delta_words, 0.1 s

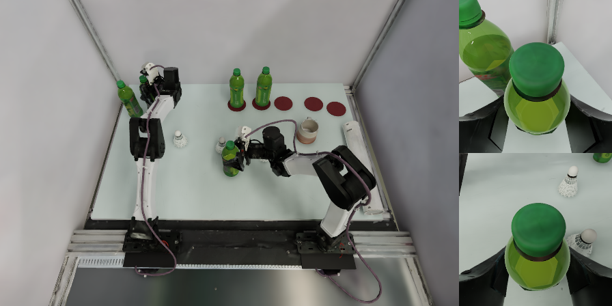R -26 817 472, -97 20 17, 17 0 99, 66. L -390 822 809, -87 21 45, 46 1 89, 66. Camera 939, -2 86 51, 100 2 0

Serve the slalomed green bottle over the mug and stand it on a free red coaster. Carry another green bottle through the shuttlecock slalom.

R right 1 up 20 tipaway 0 close 41 L up 24 near 1 tipaway 1 close 41
